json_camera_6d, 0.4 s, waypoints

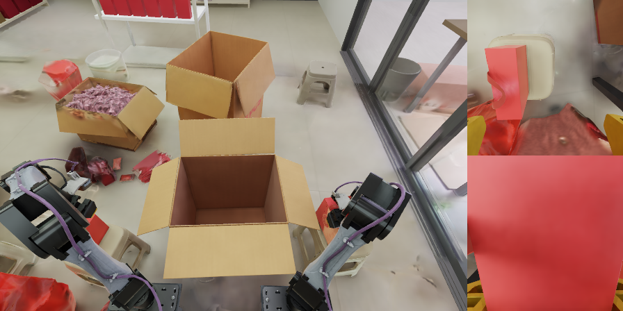R 428 273 916, -4 55 83, 99 -9 10, 56. L -541 190 787, 6 54 84, 97 16 -17, 92. Camera 815, -1 -64 -77
{"right": {"position": [0.428, 0.273, 0.916], "rotation": [-0.135, -0.830, 0.541, 0.990, -0.093, 0.104], "gripper": 0.056}, "left": {"position": [-0.541, 0.190, 0.787], "rotation": [0.227, -0.825, 0.517, 0.972, 0.162, -0.168], "gripper": 0.092}}

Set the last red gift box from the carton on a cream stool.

{"right": {"position": [0.433, 0.278, 0.926], "rotation": [-0.111, -0.834, 0.540, 0.994, -0.085, 0.073], "gripper": 0.051}, "left": {"position": [-0.540, 0.190, 0.787], "rotation": [0.227, -0.825, 0.517, 0.972, 0.161, -0.170], "gripper": 0.093}}
